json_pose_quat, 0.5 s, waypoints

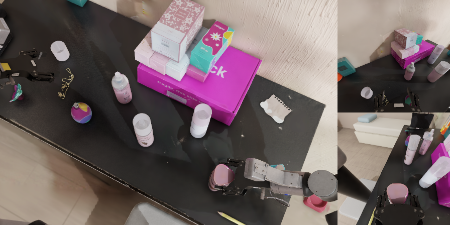R 330 -24 133, -21 80 -57, 97 26 1, 55. L 367 535 229, 70 -39 -60, -48 -88 0, 70. Camera 120 31 1030, 32 17 -93, 46 -89 0
{"right": {"position": [0.330, -0.024, 0.133], "rotation": [0.367, -0.537, -0.703, -0.287], "gripper": 0.055}, "left": {"position": [0.367, 0.535, 0.229], "rotation": [0.112, 0.865, -0.223, 0.435], "gripper": 0.070}}

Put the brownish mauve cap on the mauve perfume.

{"right": {"position": [0.325, -0.030, 0.121], "rotation": [0.364, -0.551, -0.697, -0.277], "gripper": 0.014}}
